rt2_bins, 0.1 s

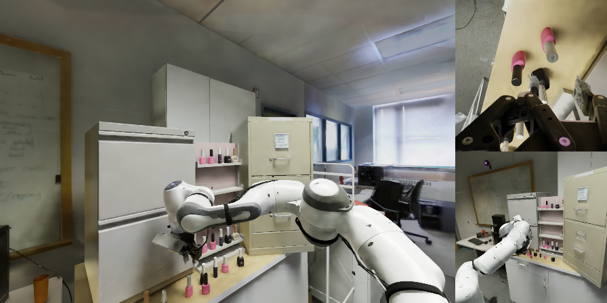R 713 96 124, 13 -27 -95, 94 33 4, 46. Camera 35 452 573, 77 -63 1, -63 -77 -1

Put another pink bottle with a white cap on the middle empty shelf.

0 128 128 127 128 128 128 120
